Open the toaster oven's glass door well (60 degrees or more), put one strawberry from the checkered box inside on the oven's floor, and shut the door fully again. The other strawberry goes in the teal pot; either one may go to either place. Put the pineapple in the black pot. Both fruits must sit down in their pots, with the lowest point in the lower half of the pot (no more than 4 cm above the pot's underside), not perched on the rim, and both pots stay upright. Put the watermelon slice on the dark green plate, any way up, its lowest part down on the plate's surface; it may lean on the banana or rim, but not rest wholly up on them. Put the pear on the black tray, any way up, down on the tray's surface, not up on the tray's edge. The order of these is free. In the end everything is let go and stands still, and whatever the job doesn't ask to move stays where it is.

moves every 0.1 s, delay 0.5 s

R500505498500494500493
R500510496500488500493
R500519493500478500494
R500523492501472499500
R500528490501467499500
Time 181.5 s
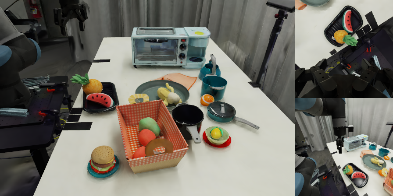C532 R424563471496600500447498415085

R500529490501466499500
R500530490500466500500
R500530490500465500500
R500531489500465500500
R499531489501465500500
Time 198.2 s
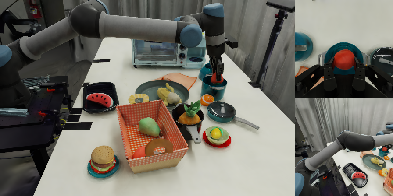C532 R579613468521598501504500400043

R499503500500500501514
R499503500500500501513
R499503500500500501513
R500502500500500500507
hold
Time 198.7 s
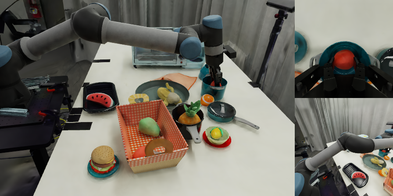C532 R580622468521598501504500400043

hold
hold
R499486500
R499472500
R498455500
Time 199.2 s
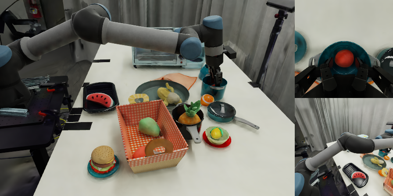C532 R579623468520598501504500400056

R499446500
R488440490501502500500
R478438480502505500500
R460458464503508501500
R452477455503510502500
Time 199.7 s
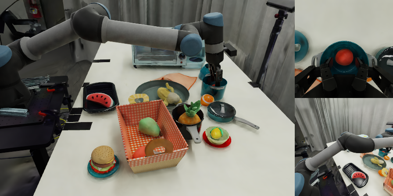C532 R579618468519598501504500400056

R444492448503511503524
R445491448503512503524
R444493448503512503521
R444493448503512503508
R445493448503511502500
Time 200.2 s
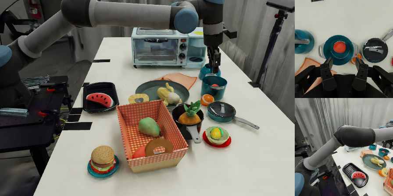C532 R569599460517599502497503400056

R445494449503511502500
R445494448504512503500
R444495448504512503500
R444495448503512503500
R444496449503511503500
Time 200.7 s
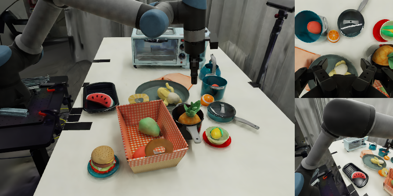C532 R544599437511599504479506402080

R447495451503511503500
R448495453503511503500
R459495463502509502500
R468495471501507501500
R484496485501503500500
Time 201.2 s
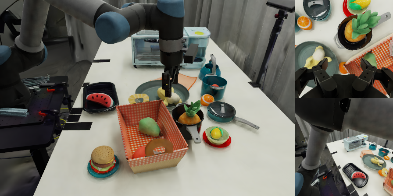C532 R519599414507599508462510408080

R492496493
R499496499
R500497499
R500497499
R500497500
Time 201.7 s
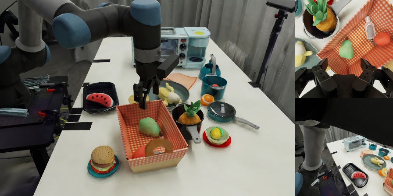C532 R500599397504599511449511415080

R500498500
hold
hold
hold
R500513502498500500500
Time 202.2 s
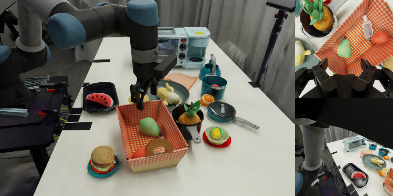C532 R499598396504599512448512415080

R501527504496499499500
R502548506496499499500
R503559507
R502558506
R502550505
R501539504
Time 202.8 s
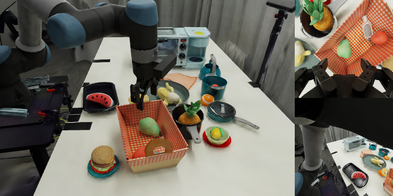C532 R499600396504599510449511415080

R501535504
R500521503
R500512502
R499504502
R500504502
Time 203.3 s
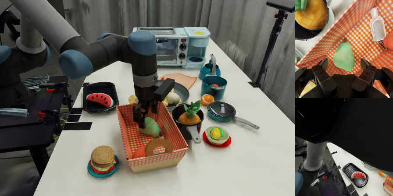C532 R500621398506600507449509414080

R500505501499500501460
R500504501499500500460
R500502500500500500460
R500501501500500500460
R500500500500500500460
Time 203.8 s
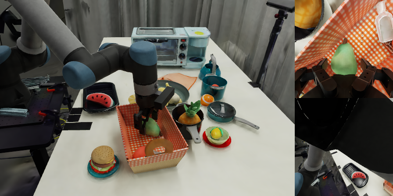C532 R500627399505600507449509414080

R500501500500500500460
R500500500501500500460
hold
hold
hold
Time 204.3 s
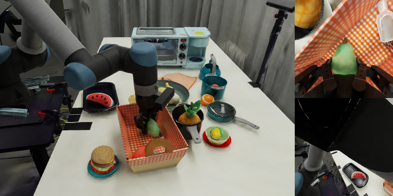C532 R500628399505600507449508414051

hold
R499487499
R499474498
R498455497
R499445497
R494436504
R489434512
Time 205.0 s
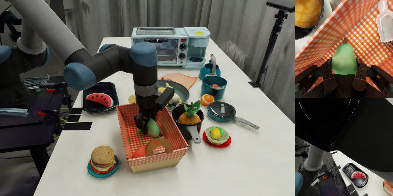C532 R500628399505600507449509414051

R475453532
R465474547
R457493559
R457494559
R457497560
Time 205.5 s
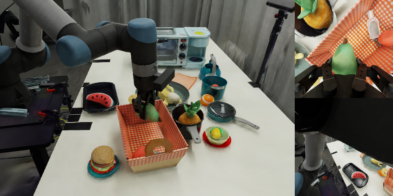C532 R498608400504600508449509414051

R457496559
R457497559
R457497559
R457498560
R456498560
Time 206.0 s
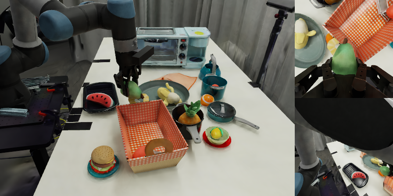C532 R482600421505600508449509414051

R456501559
R456504558
R461516552
R464524547
R474528534
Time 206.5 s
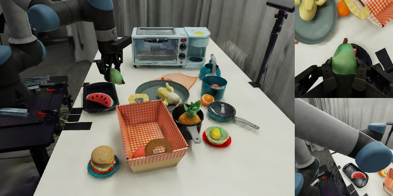C532 R463600448505600508449509414051

R481525525
R492514511
R496506505
hold
hold
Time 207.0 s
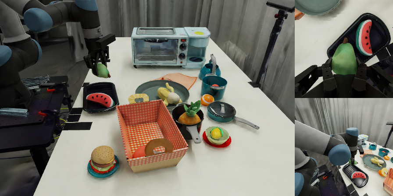C532 R445606472505600508449509414051

R500510500
R501521499
R502532499499500500490
R502535498
R501532499
R499526500
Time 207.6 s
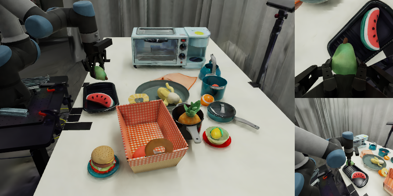C532 R442611476505600507449509414051

R499520500
R499519500
R499512500
R499506500
R499501500499500500525
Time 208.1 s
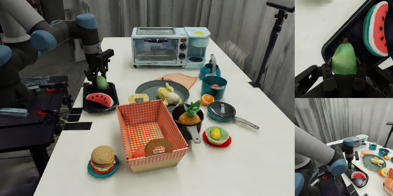C532 R443624475506600506449508414051

R499502500499500500525
R499502501499500500525
R499501500500500500517
hold
hold
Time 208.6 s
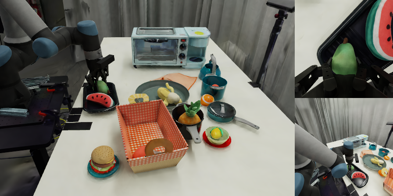C532 R443629475505600506449508414051

hold
hold
R500486500
R500472499501500501500
R503454484500498501500
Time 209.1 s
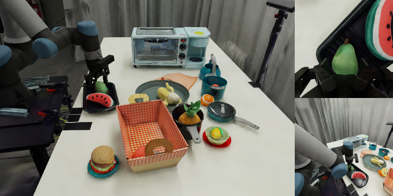C532 R442630475505600506449508414075

R507448470499496502500
R514459450496493502500
R518474441495491503500
R517489445496492502494
R514491457497494502494
R507496478498497501495
R504498490
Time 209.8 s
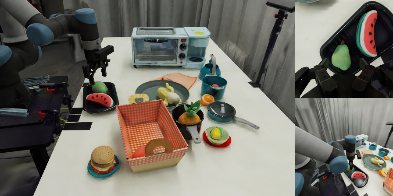C532 R443615469503600505452506413075

hold
hold
hold
R501509499500501500500
R501519498500502500500
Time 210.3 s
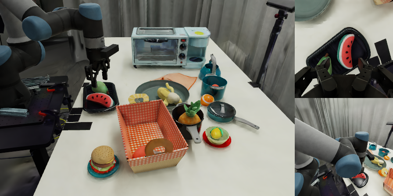C532 R449610450499600500460500408070

R501531498501503500500
R500535498501504500500
R500536499
R499533499
R499528500
R499525500
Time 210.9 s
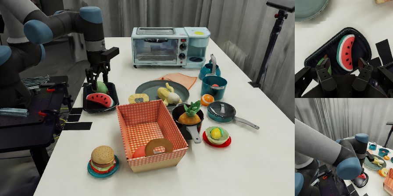C532 R449614450500600500459500409070

R499515500
R499507500
hold
hold
R499501501500500500460
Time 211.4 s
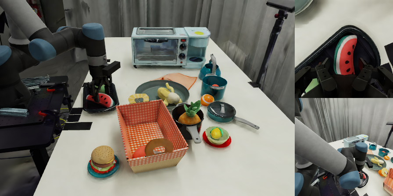C532 R449628449500600501457500410070

R499501500500500500460
R500501500500500500460
R500501500500500500460
R500501501500500500460
R500500500500500500460
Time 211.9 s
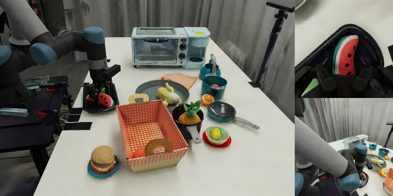C532 R449631449500600501456500410068

R500500500500500500460
R500488500
R501475500
R507457502500496500490
R513448505500492499490
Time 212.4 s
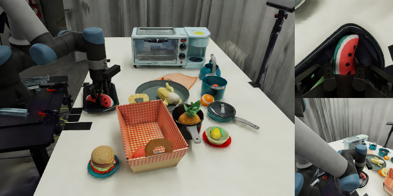C532 R449631449500600501456500410042

R526443511500484499490
R535444515500478499490
R547461520499471499490
R552477522499467499490
R555494523500465500490
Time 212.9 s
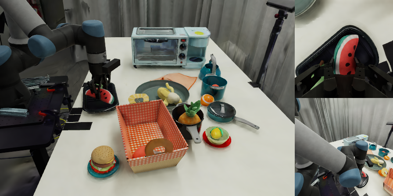C532 R450622450499600501459500409042

R555497523500465500490
R555499523500465500490
R555499524500465500490
R552501522500466500490
R549502522500468500490
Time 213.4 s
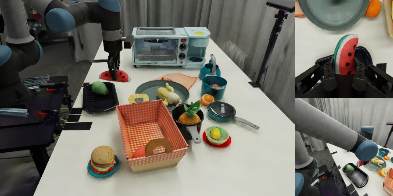C532 R468604458500600500497500400042

R537508516500476500490
R528513513500483500490
R513511505500492500490
R507504503500496499490
hold
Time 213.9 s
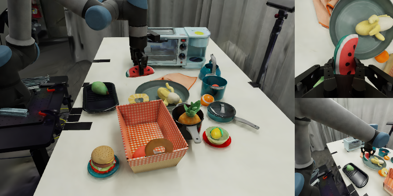C532 R492604468499600500549501413042

hold
hold
hold
R501512498
R502524495
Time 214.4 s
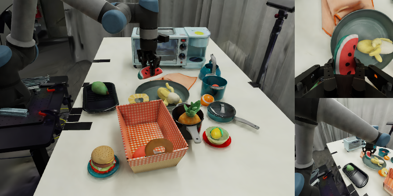C532 R501608472499600500565501424042

R501534494
R501535495500501501490
R500532497
R500530498
R499526498
R498525499
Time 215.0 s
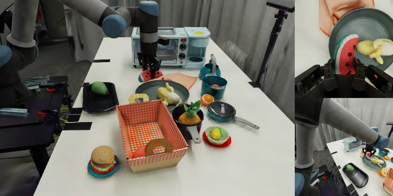C532 R501612471500600500566500424042

R498516499
R498509499
R499503499500500500520
R499504499500500500520
R499503499500500501520
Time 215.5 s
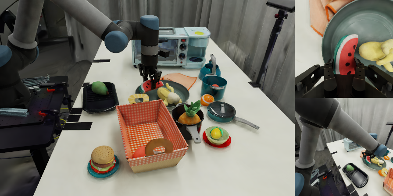C532 R502625470500600500565500424042

R499503499500500501512
R499502499
R499502499
hold
hold
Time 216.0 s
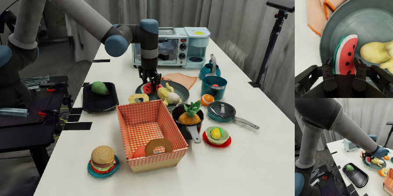C532 R502628470500600500565500424056

R499489500
R498476500
R500455505502502501500
R502441511505504501500
R507438529515511504500
R508443543522515507500
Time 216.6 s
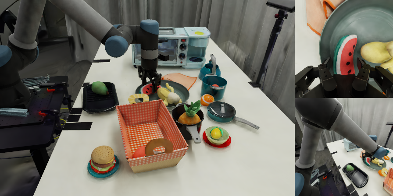C532 R501628470499600500565501424062

R511452554528519509482
R511456555528519509482
R511464555529520509485
R511468555529520509500
R510475554529520509500
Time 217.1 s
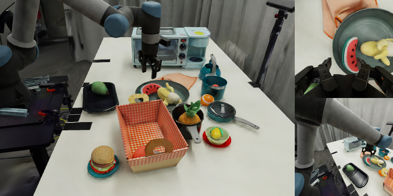C532 R502609476495599511559512420062

R511479555529520510500
R510484551527519510500
R510487549526518509500
R507491539520514507500
R506494531516511506500
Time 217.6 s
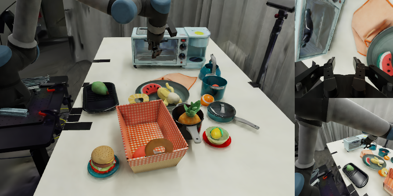C532 R506592501491583556529555422044

R503497516508505503500
R501499508504502501500
hold
hold
hold
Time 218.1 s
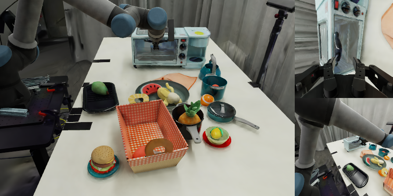C532 R510586522502554584501584446044

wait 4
R500502505
R501504511
R501510519
R501513522
R500514521
R501512517
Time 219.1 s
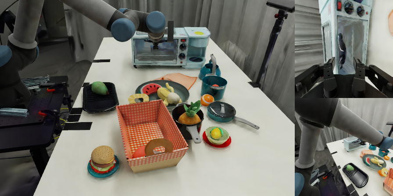C532 R511585525503550587498587450044

R500510508
R500509502
R500506496
R500504494
R500503488501499500500
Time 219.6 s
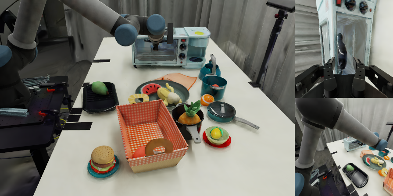C532 R511590533503550587498587450044

R500504485503499500500
R500506480504500500500
R500508477504501500500
R500511475505501500500
R500512475505500500500
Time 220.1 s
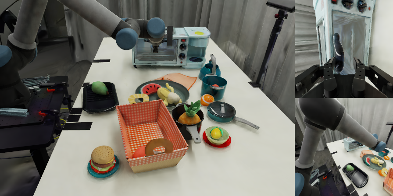C532 R511593533503550587498587450044

R500514477505500500500
R500515477503500500500
R500510486503500500540
R500505493503500500540
R500502500502500500538
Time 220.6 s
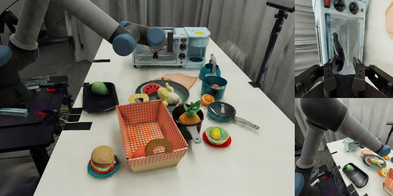C532 R511597525503544590498590456044

R501502501501500499524
R501503502500500500512
R501504503
R501503502
R501501501
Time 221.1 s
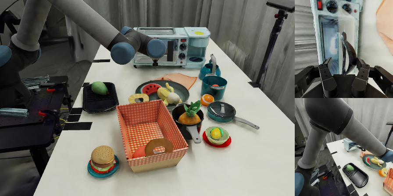C532 R510601518502539592498592461067

hold
hold
R501508502493500499500
R502516503487500499500
R501527502481500500500
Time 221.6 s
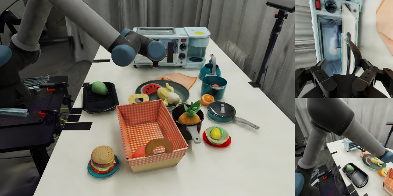C532 R511603519503539592498592461085

R500532499480500500500
R499535498478500501500
R500535497478500501500
R500533497478500501500
R500532497479500500500
R500518491484500500500
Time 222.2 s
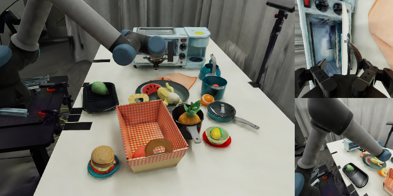C532 R511609520503553585498585447085

R500507485489500500500
R501498487496500500500
R501497494
R502496498
R502496499
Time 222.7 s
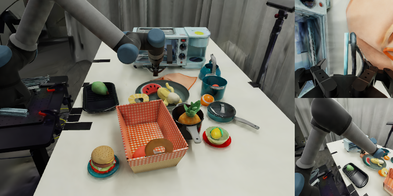C532 R511624518502578562498563422085

R501496499
R501497499
R501497499
R501498499
hold
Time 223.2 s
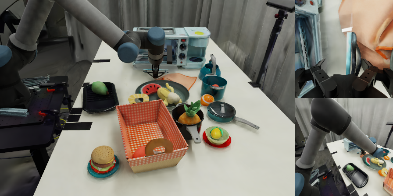C532 R511625515502582558497558418085

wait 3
R500486498497501500500
R500472495495501500500
R499453485490500500500
R497445476487498500500
R492450456483495499500
R489462442481493498500
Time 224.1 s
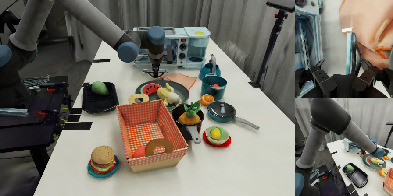C532 R511624515502582557497557418085

R486473430480491497473
R487475430479491497473
R486478428480491497475
R486481428480491498492
R485486426481492498500
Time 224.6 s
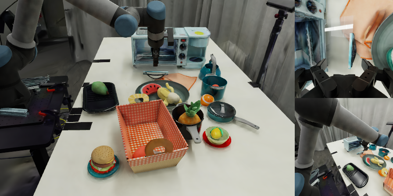C532 R509605503501591541500541409085

R484490426481492498500
R484496424481492498500
R484499425482492498500
R485502424482492498500
R484502425483492498500
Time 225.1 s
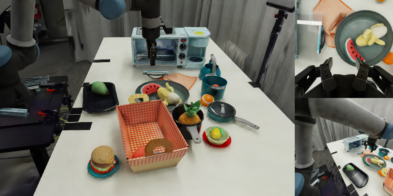C532 R504594471502599511515511402057

R484503425482492498500
R484503425483492498500
R484503425482492498500
R484503425483492498500
R486508426483493498500
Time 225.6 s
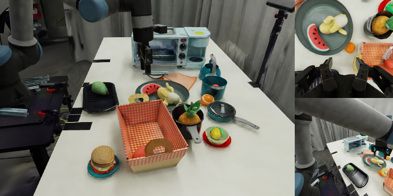C532 R497591438507598483527482405058

R488513426485494498500
R494529435489495499500
R499540443492497500500
R503543461496498501500
R503538474
